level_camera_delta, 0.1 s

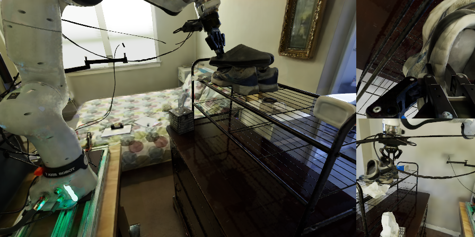R 181 102 805, 30 93 -21, 62 -2 78, 22. Camera 561, -3 45 89, 100 6 0

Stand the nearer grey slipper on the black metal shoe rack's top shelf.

R501502499502500499478
